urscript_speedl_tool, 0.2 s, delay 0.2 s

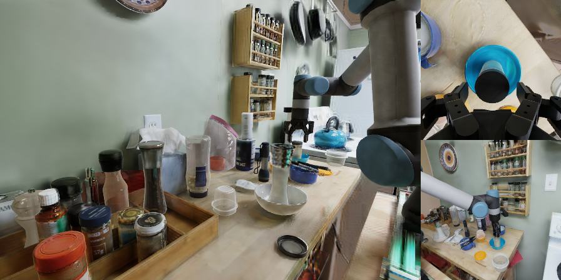R 424 194 1001, 0 100 0, 99 0 10, 68. Camera 311, 0 19 98, 100 -1 0

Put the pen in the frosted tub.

speedl(in_tool([-0.264, -0.049, -0.019, -0.01, 0.02, -0.62]), a=5)
rq_move(98)
